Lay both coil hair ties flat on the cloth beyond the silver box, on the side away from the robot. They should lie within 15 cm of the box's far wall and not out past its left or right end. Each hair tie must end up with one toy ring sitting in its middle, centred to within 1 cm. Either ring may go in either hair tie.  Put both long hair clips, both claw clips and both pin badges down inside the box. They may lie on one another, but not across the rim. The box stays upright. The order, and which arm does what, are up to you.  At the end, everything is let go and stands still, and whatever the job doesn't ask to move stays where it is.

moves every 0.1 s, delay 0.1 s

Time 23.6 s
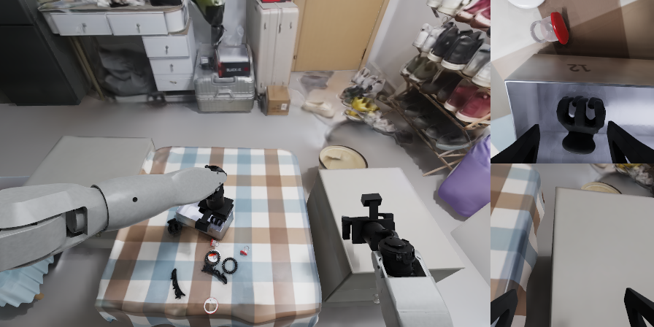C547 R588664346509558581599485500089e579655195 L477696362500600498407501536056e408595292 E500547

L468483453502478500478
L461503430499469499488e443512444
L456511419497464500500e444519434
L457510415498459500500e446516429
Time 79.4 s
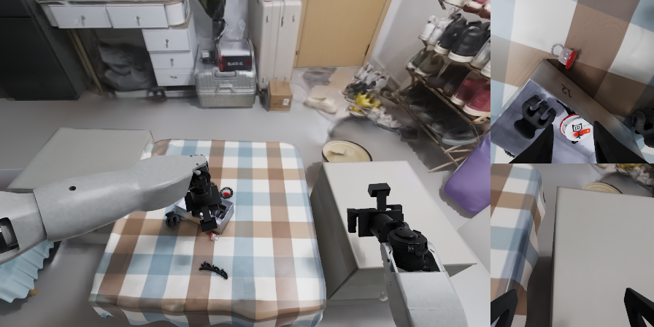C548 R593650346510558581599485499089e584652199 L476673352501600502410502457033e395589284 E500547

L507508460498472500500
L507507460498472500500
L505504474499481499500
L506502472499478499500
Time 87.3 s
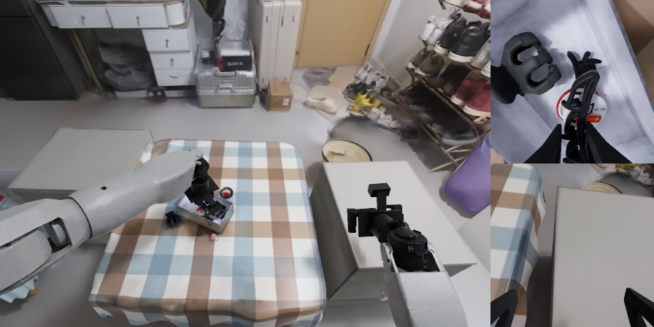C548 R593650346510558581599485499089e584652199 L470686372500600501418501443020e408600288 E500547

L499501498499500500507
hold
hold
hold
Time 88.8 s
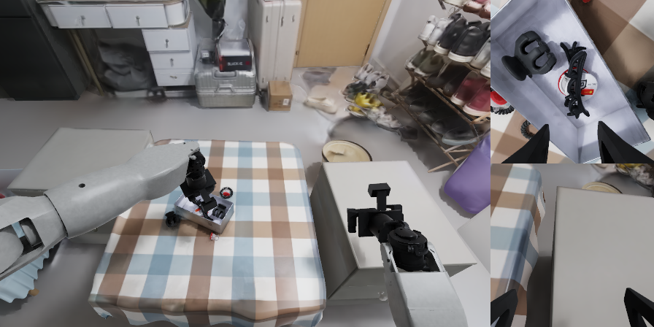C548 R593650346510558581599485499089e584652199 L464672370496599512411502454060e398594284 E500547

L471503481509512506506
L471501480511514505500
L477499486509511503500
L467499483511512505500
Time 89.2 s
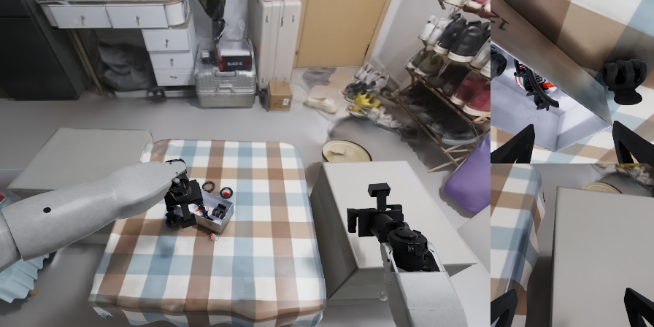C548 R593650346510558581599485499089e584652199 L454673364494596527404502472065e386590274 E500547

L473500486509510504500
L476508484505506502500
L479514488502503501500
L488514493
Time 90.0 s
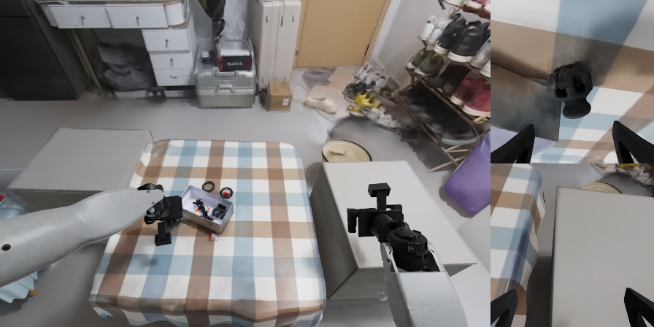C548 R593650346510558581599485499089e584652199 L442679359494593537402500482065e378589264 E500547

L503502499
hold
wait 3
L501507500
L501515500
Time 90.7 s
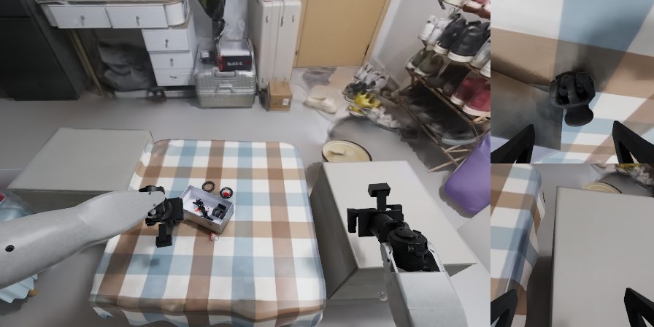C548 R593650346510558581599485499089e584652199 L443680359494593537402500482065e379590264 E500547

L501524498
L501527497
L501521497500500499500
L500514498
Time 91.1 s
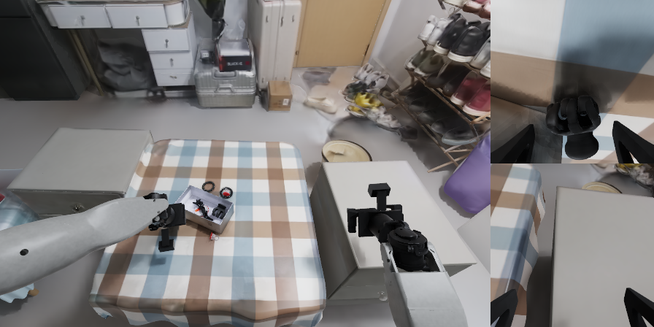C548 R593650346510558581599485499089e584652199 L443690358494593537401501483065e381593265 E500547

L499509500
L499507501
L501504500500500500460
L501501499500500500460
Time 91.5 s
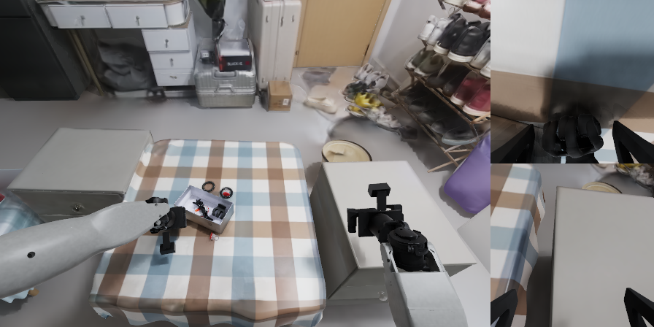C548 R593650346510558581599485499089e584652199 L443693358494593537402501483059e382594265 E500547

L500500499500500500460
L500500499500500500460
L500500499500500500460
L500500500500500500460
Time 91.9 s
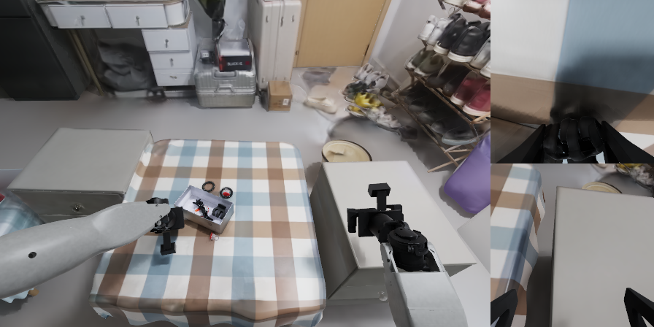C548 R593650346510558581599485499089e584652199 L443693358495593537402501483046e382594265 E500547

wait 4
L499491498
L499483497
L497465496
L493451496
L496441506499505500490
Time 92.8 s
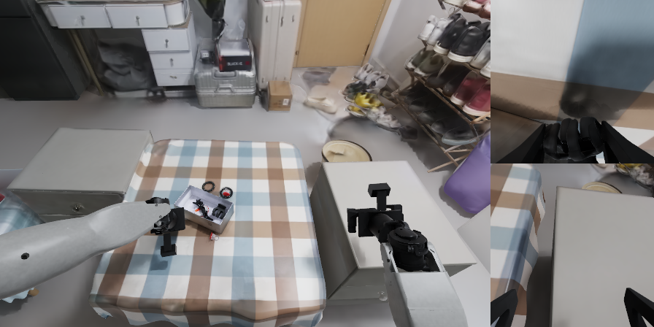C548 R593650346510558581599485499089e584652199 L445685355495593536401501483046e380591264 E500547

L504441514495511499490
L516461524488522500490
L524479532483531500490
L528491535482533502490
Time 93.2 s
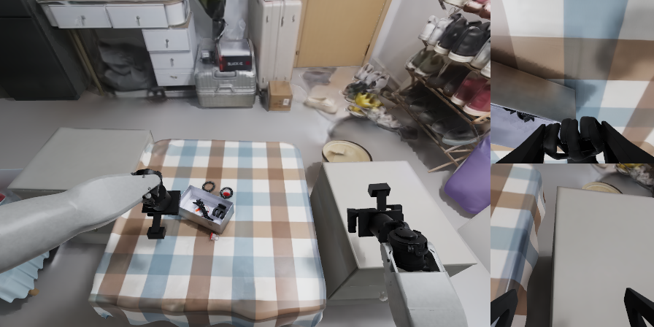C548 R593650346510558581599485499089e584652199 L447671360502598521400500510046e380584269 E500547

L531493534482533504490
L527495532489526504490e545432574
L518490531492521504490e541433562
R500497500 L507486531492517505490e538438552
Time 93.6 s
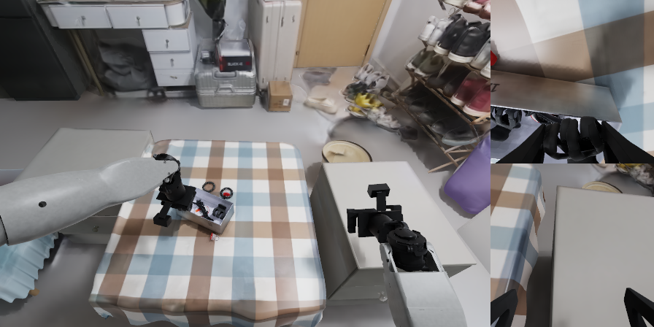C547 R587655347509558581599485500089e579655199 L450678361505600508404503529046e383583280 E500547

R500496498 L510490535496515505490e542452546
R500497499 L510490529498510504490e536466533
L511490517499506502490e527477519
R499502499 L504492503496503502490
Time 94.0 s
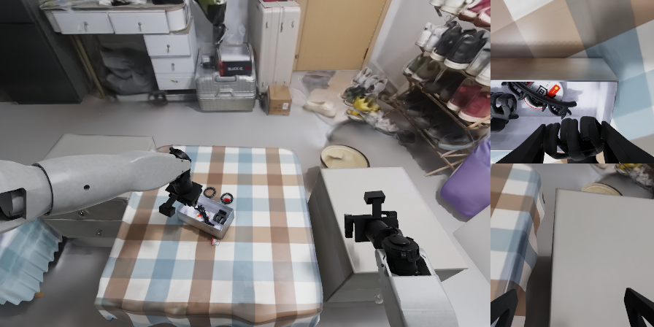C547 R587660343510558581599485499089e577652193 L452683369502600504410500543046e393576290 E500547

R500502500 L500499497496501501490
R500502500 L495505499497499502490
R500504500 L498506500
R500506500 L499507500
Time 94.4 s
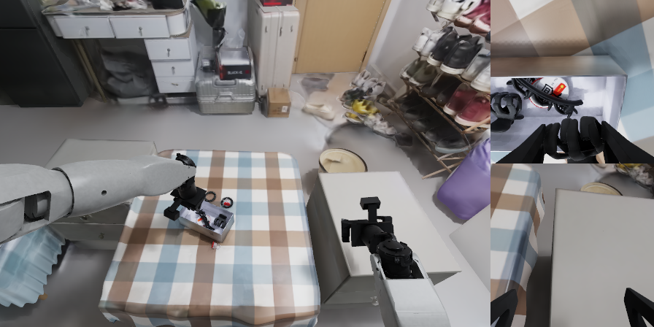C547 R589667345509558581599485500089e580654194 L453693369500600501409500543046e401582292 E500547

R500506500 L502502500
R499503500 L502499500
L500497500
L499497501
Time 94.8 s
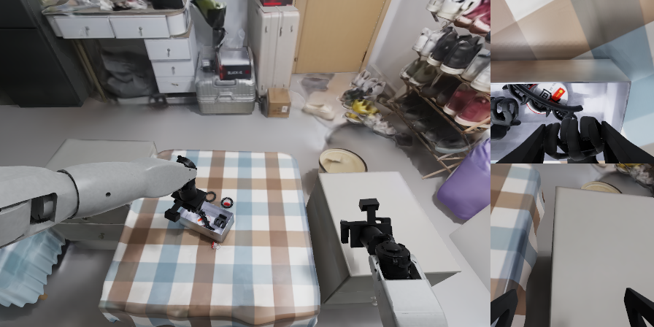C547 R589669345509558581599485500089e580654194 L454695369500600501410500543046e402583292 E500547

L499497501
L499497501
L500497500
L500497500
L500498501
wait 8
L500506500
L500513500
L501522499
L504527497e510526494
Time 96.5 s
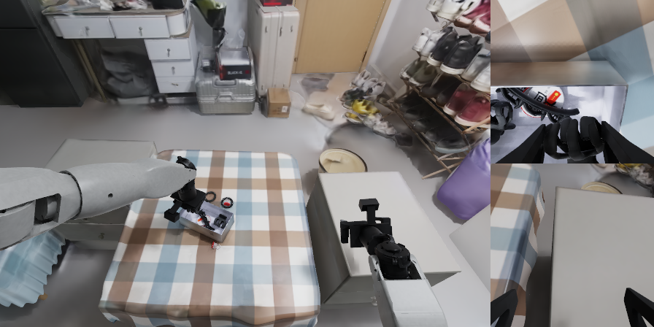C547 R589669345509558581599485500089e580654194 L453697369500600500410500543046e403585292 E500547

L505523498e509525493
L503520494
L500516493
L501509499
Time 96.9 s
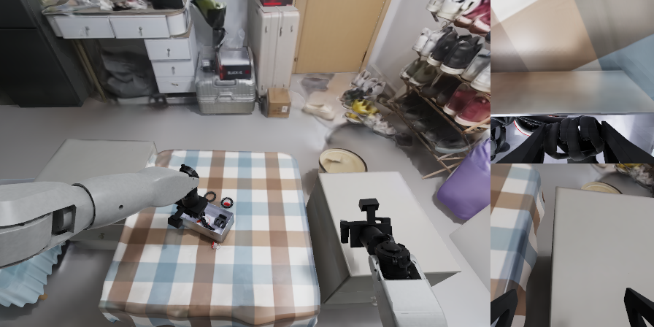C547 R589669345509558581599485500089e580654194 L454706368500600499410500543046e406592291 E500547

L502504501500501500514
L503502500500501500509e502506497
L503502499500501499508e501505497
L503502498
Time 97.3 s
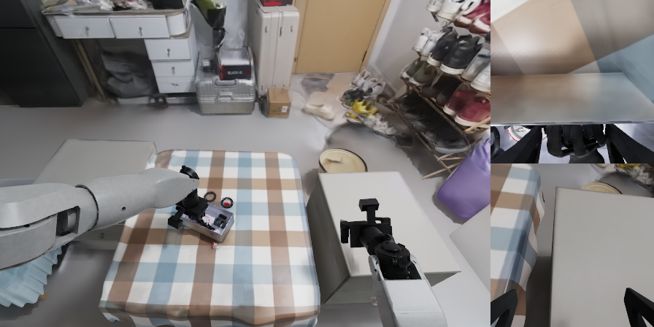C547 R589669345509558581599485500089e580654194 L455707369501600500410501544053e407594291 E500547

L499501498
hold
hold
hold
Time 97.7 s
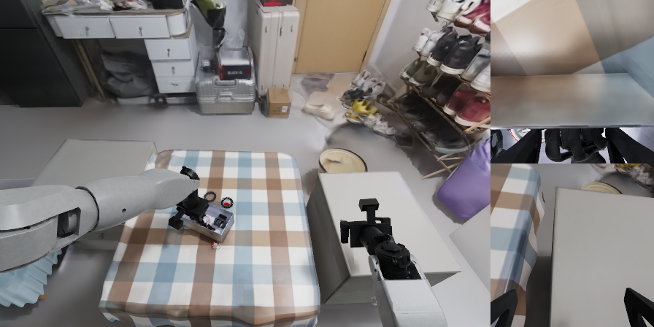C547 R589669345509558581599485500089e580654194 L455707369501600500410501544053e407594291 E500547

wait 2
L500492499
L500484500
L502467500
L501452504
L514457490510493497500
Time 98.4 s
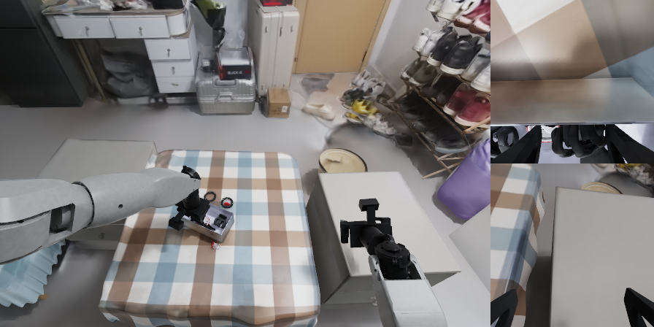C547 R589669345509558581599485500089e580654194 L456702366501600498410502545053e404590291 E500547

L528471473517488494500
L539494446520484491500e458526450
L538509432520482493500e466541444
L536515438519482495500e479546449
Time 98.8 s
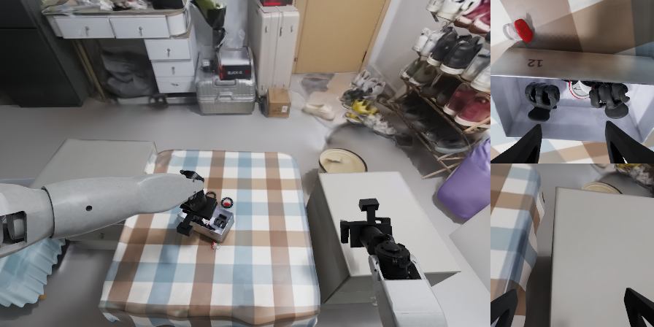C547 R589669345509558581599485500089e579654194 L467693357506598521405500531053e393588282 E500547

L539514441518484495500e488546455
L531520453512489496500e496542463
L521527465507493497500e503538471
L511527476503496498500e505531478
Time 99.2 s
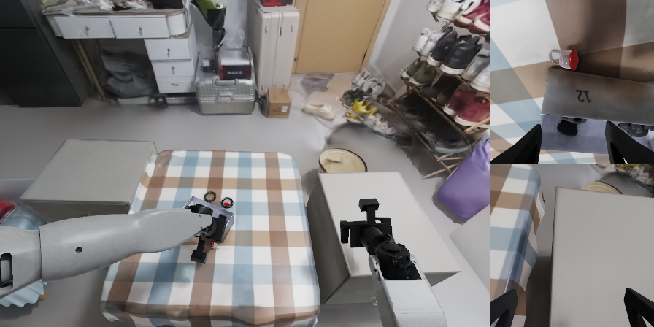C547 R589669345509558581599485500089e579654194 L477697346508593536402501520053e390600272 E500547

L503524486e505522485
L500515493
L501507500
L503499505
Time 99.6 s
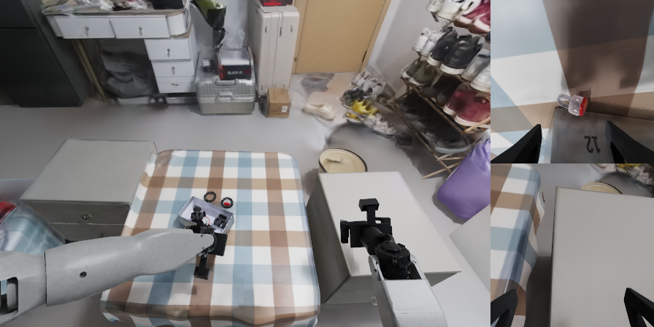C547 R589669345509558581599485500089e579654194 L475705341507593536402500518053e390607267 E500547

L502498504
L502497503
L501497502
L501497502
L501498501
L501498501e501502497
L501498501
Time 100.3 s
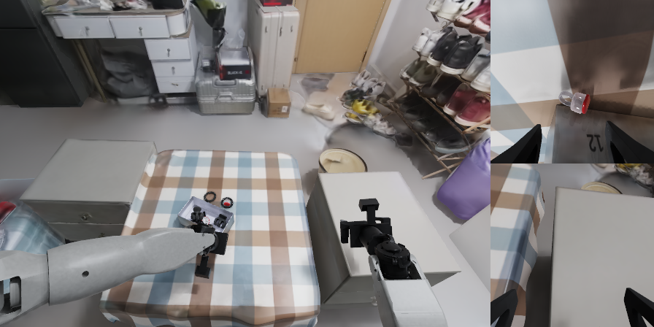C547 R589669345509558581599485500089e579654194 L476704342507593537402501517053e391607267 E500547

hold
L499503495
L499500498
L499498501
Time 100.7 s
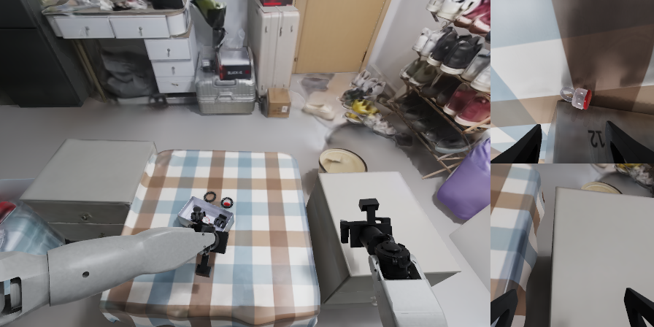C547 R589669345509558581599485500089e579654194 L476704342507593537402501517053e391608267 E500547

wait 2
L499505500500498500500
L499512500
L500517498500497500500
L502518498500497500500
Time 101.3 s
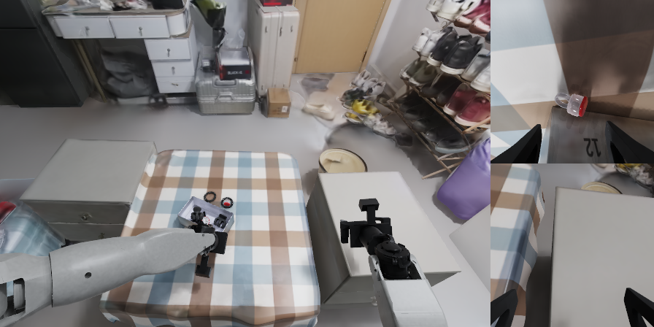C547 R589669345509558581599485500089e579654194 L475708343506593537401500515053e392609266 E500547

L502515498
L502511498500499500500e506510495
L502507499e504508495
L501507498499499499500
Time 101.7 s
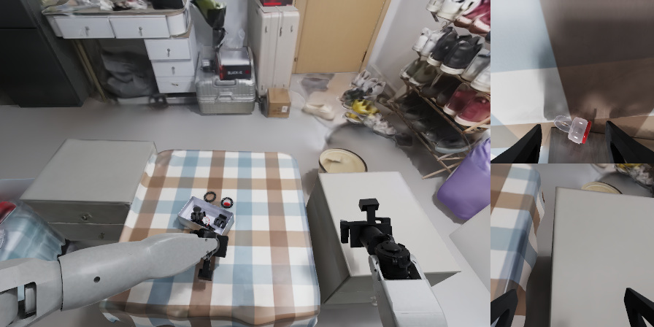C547 R589669345509558581599485500089e579654194 L476712343505592538401500512053e394612266 E500547

L501505497499499500460
L501501500500499500460
L503500499500500499461
L503500499500501499470
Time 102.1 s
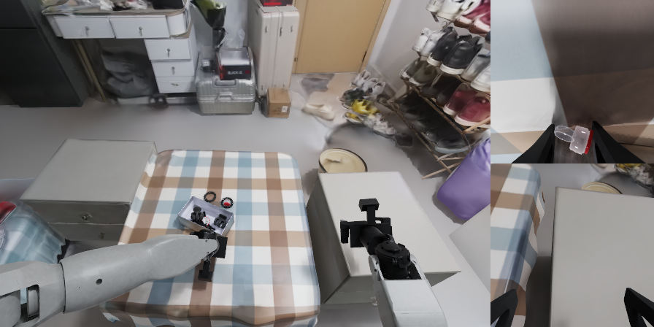C547 R589669345509558581599485500089e579654194 L475714342504593537401500511031e395613265 E500547

L503500499500500499470
L503499499500500499470
L502499499
L502499500
L502499500
L502499500
L502499500
hold
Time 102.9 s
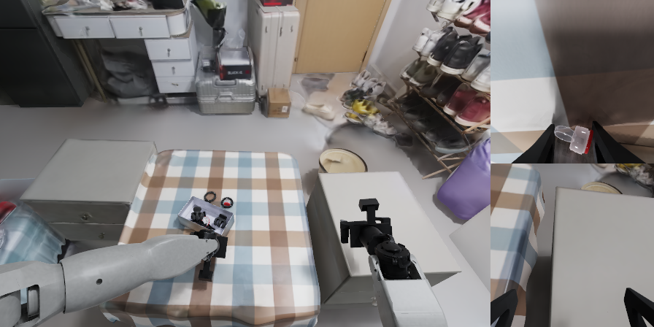C547 R589669345509558581599485500089e579654194 L476714342505593537401500511031e395613265 E500547

hold
L500491498
L500483497
L496467496
L491454496
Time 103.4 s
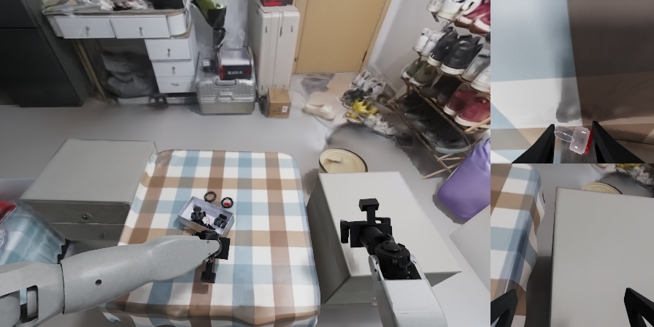C547 R589669345509558581599485500089e579654194 L479711340507593536401502512031e394613265 E500547

L482444510500498502490
L479441521499498503490
L481462545495496503490
L481482563491495502490
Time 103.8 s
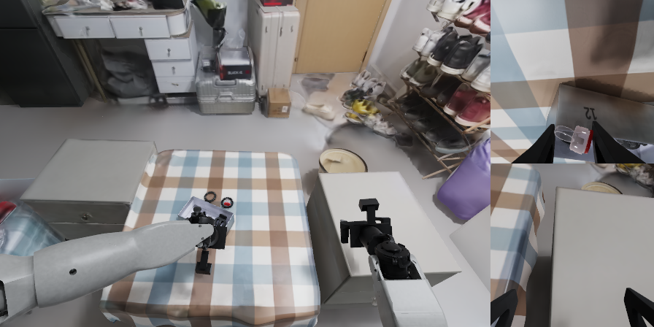C547 R589669345509558581599485500089e579654194 L474692344506595531401502510031e391606268 E500547

L482495573488493502490
L490494572486493501490
L491492572487493501490
L490492574487493501490
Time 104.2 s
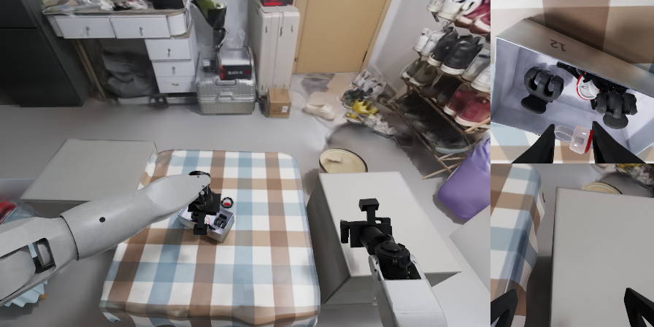C547 R589669345509558581599485500089e580654194 L469693370502599513400502500031e404604281 E500547

L488496572488493501490e570486551
L488498571489494501490e581461562
L490507557493496501490e577460555
L490508551497498502490e576463547
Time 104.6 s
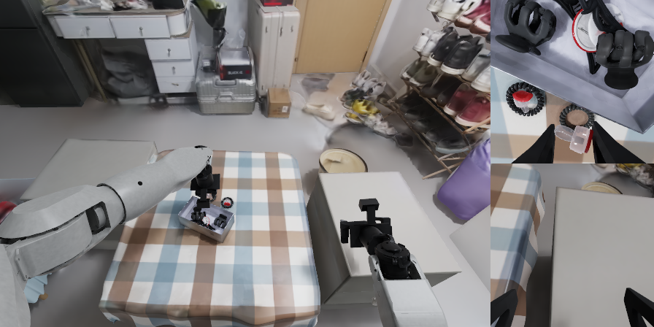C547 R589669345509558581599485500089e580654194 L467699385503600499400503495031e423600295 E500547

L490500545501498503490e561474533
L490495538503498503490e546485521
L493493528503499503490e530493511
L498496513
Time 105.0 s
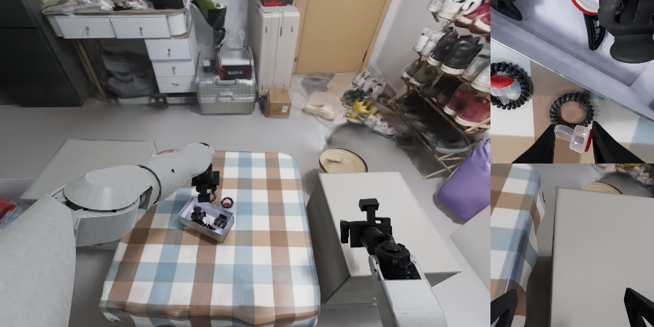C547 R589669345509558581599485500089e580654194 L465702396500600501400500493031e438596303 E500547

hold
L495500499
L491498499
L491497501
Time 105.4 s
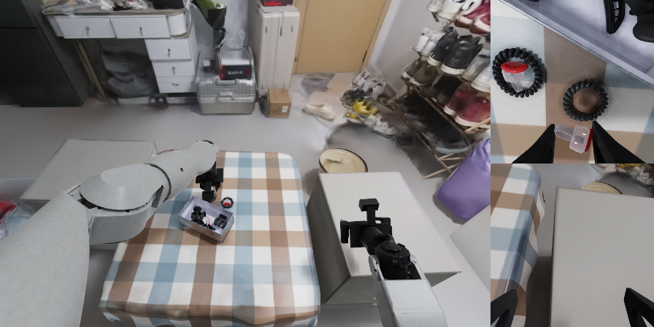C547 R589669345509558581599485500089e580654194 L468702396502600501400502494031e442596303 E500547

L491497501
L492497501
L493497501
L495498501
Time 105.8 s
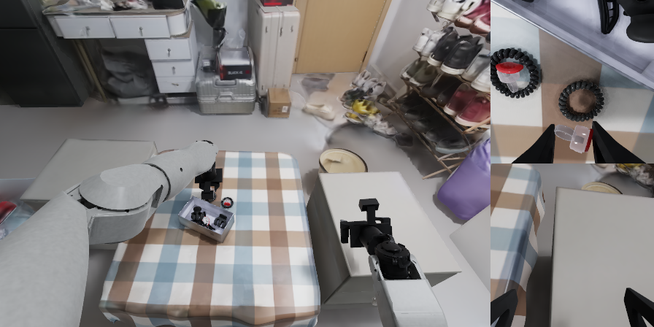C547 R589669345509558581599485500089e580654194 L467702396501600501400501494031e442596303 E500547

L498498500
hold
hold
hold
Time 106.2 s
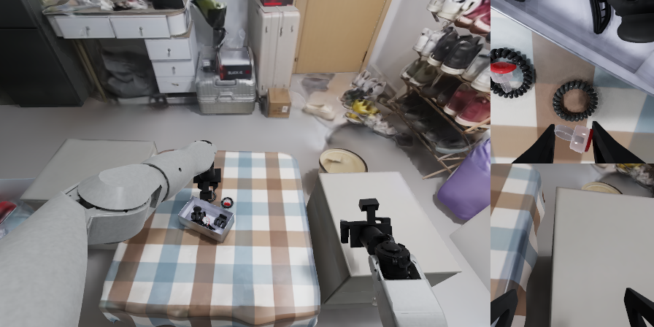C547 R589669345509558581599485500089e580654194 L466702396500600500400500493031e441596303 E500547

hold
L500505500
L500512500
L501519499
Re502518502 L503527497e506524498
R501504500e503521503 L504525498e502523499
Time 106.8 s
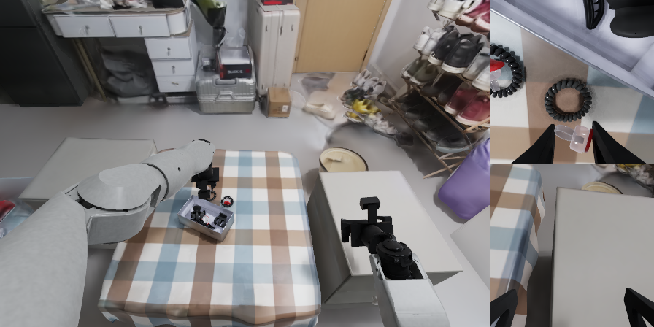C547 R588667345509558581599485500089e580655194 L465704396501600501400501493031e441597303 E500547

R501502500 L502519498
L505514499
R501497500 L503510500
R501496500 L502507500
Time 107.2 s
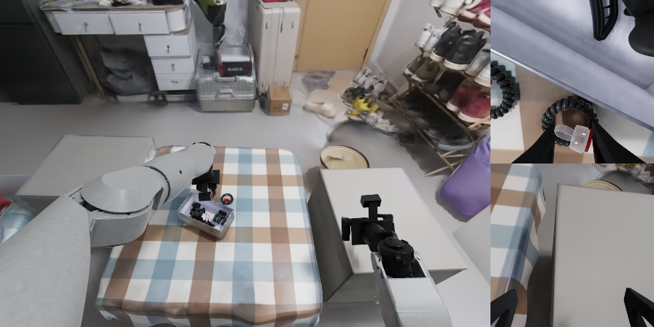C547 R588665345509559580599485500089e579656195 L465705396499600500400499493031e442598304 E500547

R501498501 L504507500
L501504500
L500503500
L500502500
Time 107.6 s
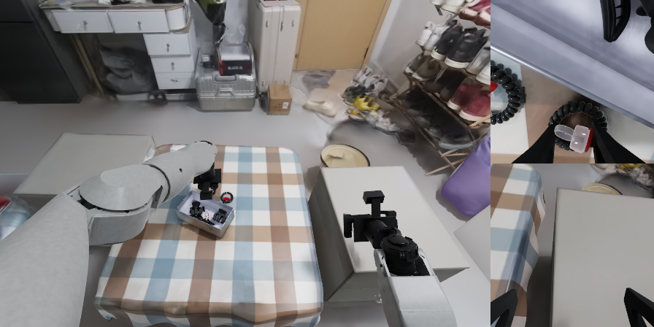C547 R586659343510558581599485499089e576653193 L465702395500600500400500495031e439595303 E500547

L500502500
L501502500
L500502500
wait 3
L501501500500500500514
L501501500500500500509
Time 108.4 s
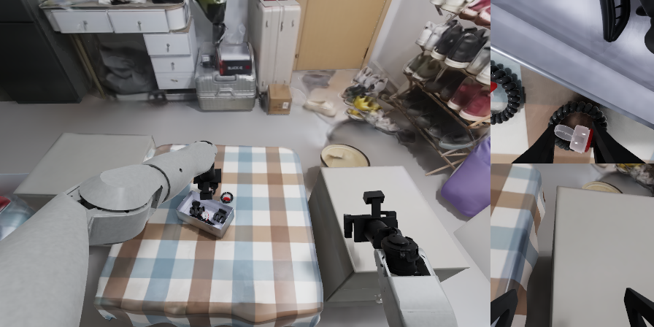C547 R586659343510558581599485499089e576653193 L465702395500600500400500495031e439595303 E500547

L500501500500500500508
hold
hold
hold
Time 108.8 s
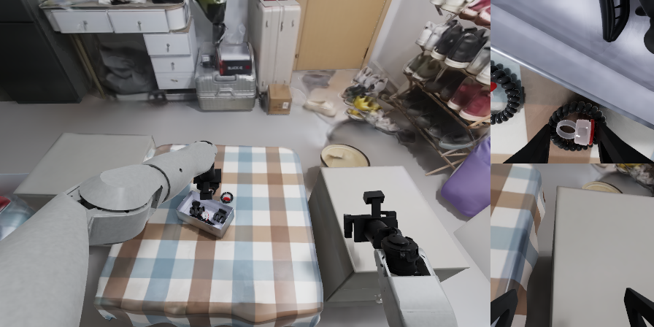C547 R586659343510558581599485499089e576653193 L465702395500600500400500495039e438594303 E500547

L500492500
L500483500
L499462502
L495446504e459483496
L497437492e444485488
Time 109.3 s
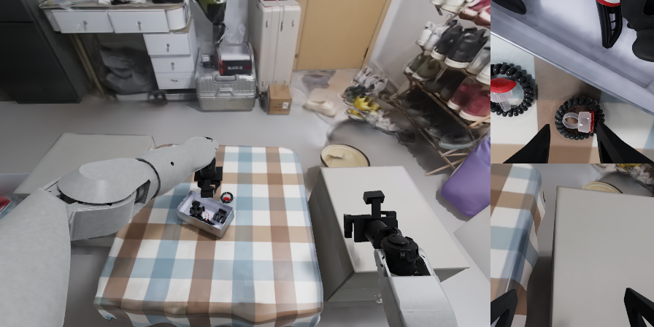C547 R586659343510558581599485499089e576653193 L467690394500600500400500495039e429590303 E500547

L501440474
L503457456499500500540e439488478
L506462453499500500540e446493477
L507472462500500498538e461497480
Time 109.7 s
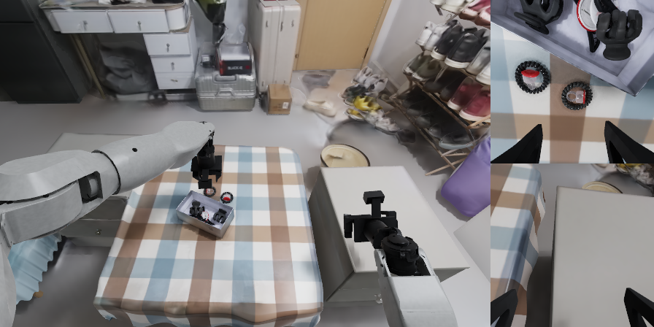C547 R586659343510558581599485499089e576653193 L468671384499600500400499494072e412585299 E500547

L503485471500501499518
L497499485500500501508
L499503493
L501503498
